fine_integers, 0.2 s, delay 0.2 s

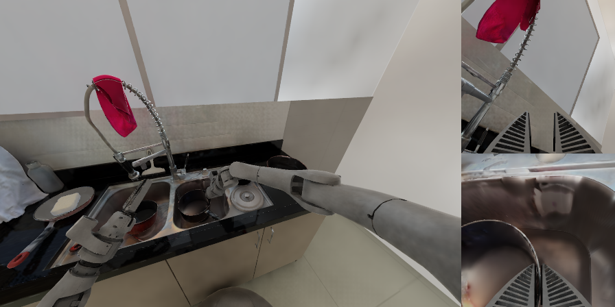R 623 163 -86, 40 38 -83, 45 -87 -18, 7. L 425 353 210, 85 -31 44, -50 -74 44, 34. Base. Camera 51 26 559, 87 0 -50, 0 -100 0
62299,16338,-8604,-26915,-5778,-7093,685,42524,35349,20976,13655,1151,19908,3379,0,0,0

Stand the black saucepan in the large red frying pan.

61804,16176,-7309,-26973,-5810,-6970,0,42527,35346,20967,13679,1167,19888,3536,-1,2,6
